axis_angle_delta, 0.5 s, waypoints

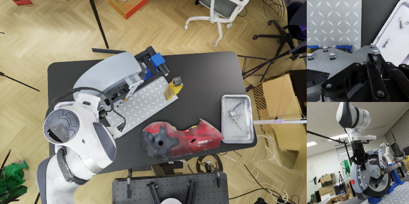R 513 298 250, 9 5 -99, -43 90 0, 13. Camera 461 135 904, 15 -15 -98, -13 -98 13

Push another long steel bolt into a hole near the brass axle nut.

position: 0.3 0.0 0.1; rotation: -0.41 0.68 0.61 1.6; gripper: 0.0
